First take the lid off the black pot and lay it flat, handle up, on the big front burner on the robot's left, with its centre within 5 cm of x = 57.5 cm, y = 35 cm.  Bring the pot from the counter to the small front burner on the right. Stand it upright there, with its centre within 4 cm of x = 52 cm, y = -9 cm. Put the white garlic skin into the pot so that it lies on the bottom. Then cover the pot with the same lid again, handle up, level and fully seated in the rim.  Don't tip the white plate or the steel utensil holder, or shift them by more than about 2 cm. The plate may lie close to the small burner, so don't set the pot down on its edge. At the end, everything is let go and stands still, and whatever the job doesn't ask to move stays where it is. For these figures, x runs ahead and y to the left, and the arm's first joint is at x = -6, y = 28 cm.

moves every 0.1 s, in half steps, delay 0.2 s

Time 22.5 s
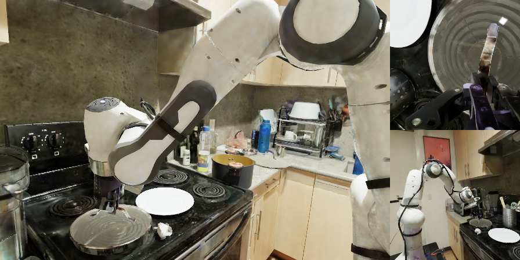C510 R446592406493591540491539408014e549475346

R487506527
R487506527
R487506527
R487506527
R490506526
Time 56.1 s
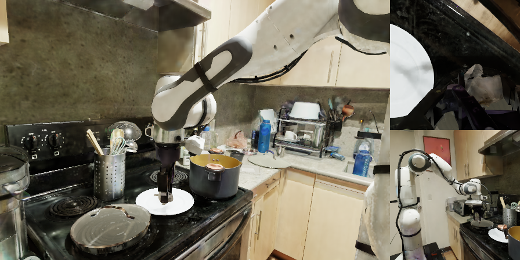C510 R485579411501600500490500400049e573467345

R550388592
R556386602
R554418601
R549450593
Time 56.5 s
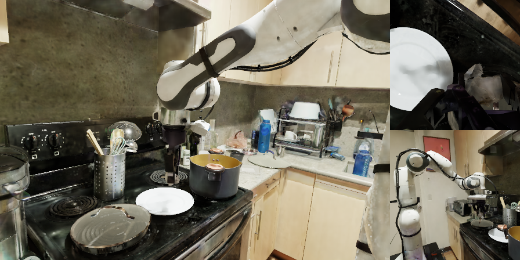C510 R490566423501600501489501401049e575466345

R543476588497494501490
R527494563497494501490
R522504567497494501490
R522508572497494501490
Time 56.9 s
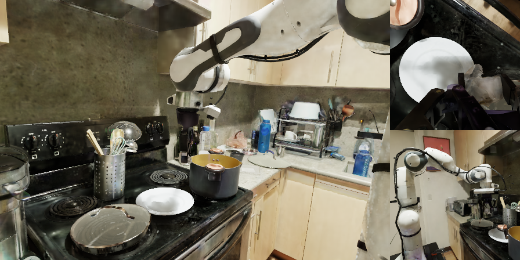C510 R498558436501600501488501401049e576467347

R527506583497494501490
R521504569496494503490
R524504573496494503490
R523504574496494503490
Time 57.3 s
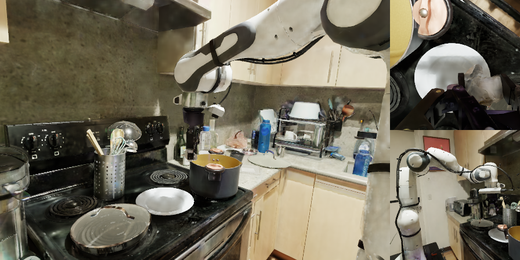C510 R504558448502600502488502401049e573468352

R525502582495494504490
R516502566495494504490
R519504570495494504490
R519504574495494504490
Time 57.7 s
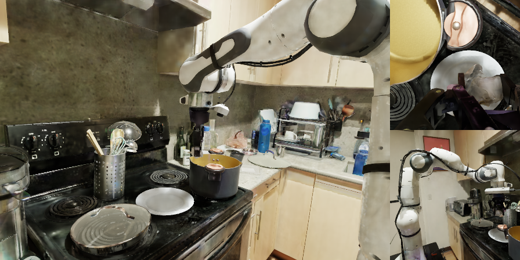C510 R508558457502600502488502401049e571470357

R523504583495494504490
R517502569495494504490
R519504574497494505490
R518504579497494505490
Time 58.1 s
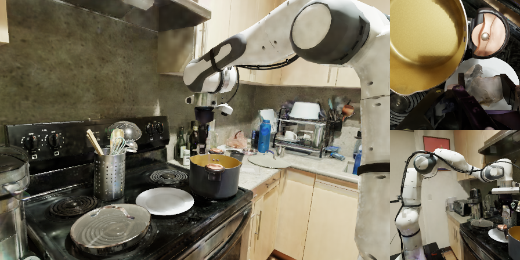C510 R513559468502600501488501401048e568473362

R522502588497494505490
R516502570497494505490
R518508576497494505490
R517514578497494505490
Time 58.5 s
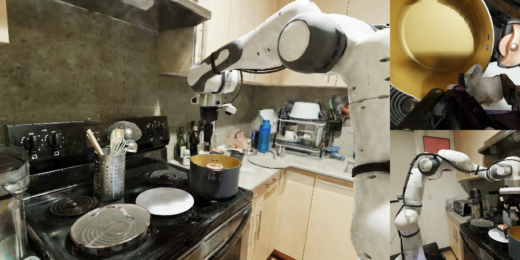C510 R519559479502600501488501401048e566477370

R521518587498494504490
R513516571498494504490
R506542556498494504490
R497564542498494504490
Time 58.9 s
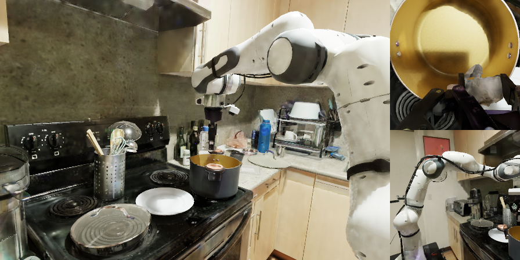C510 R524561489502600500488501401048e564482377

R497584535500494504490
R493566530502494505490
R491572525503494506490
R489576517502494508490
